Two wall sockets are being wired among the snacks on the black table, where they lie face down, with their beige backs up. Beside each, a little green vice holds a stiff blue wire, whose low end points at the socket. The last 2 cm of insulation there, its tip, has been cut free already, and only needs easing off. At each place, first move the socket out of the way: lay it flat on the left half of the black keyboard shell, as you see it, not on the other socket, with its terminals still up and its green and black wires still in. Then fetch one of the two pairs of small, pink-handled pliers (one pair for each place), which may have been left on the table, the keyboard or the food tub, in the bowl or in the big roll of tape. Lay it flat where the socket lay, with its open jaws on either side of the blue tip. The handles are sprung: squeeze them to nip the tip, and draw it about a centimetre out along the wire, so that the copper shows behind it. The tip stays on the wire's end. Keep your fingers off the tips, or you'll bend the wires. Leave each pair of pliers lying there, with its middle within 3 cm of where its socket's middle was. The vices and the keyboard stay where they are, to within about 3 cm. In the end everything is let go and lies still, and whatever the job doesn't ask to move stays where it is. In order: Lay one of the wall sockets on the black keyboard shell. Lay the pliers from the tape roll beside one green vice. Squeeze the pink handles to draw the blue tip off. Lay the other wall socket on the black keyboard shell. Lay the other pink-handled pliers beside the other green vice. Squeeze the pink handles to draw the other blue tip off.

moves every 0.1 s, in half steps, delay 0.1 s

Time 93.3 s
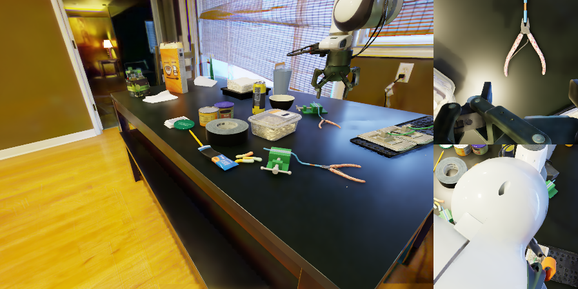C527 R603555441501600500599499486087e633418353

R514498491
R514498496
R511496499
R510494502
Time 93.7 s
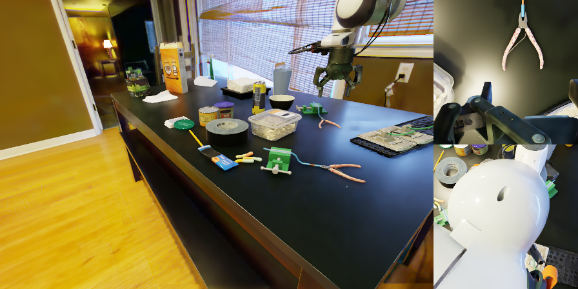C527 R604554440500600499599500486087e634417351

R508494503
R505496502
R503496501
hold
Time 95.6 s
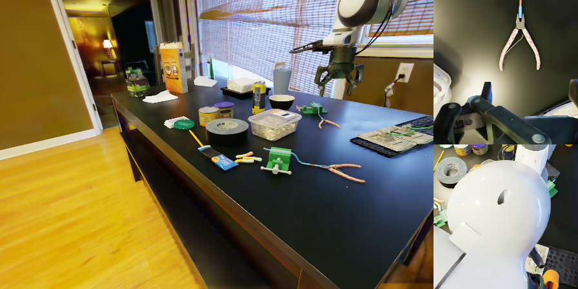C527 R605553440501600500599499488087e634416351

done
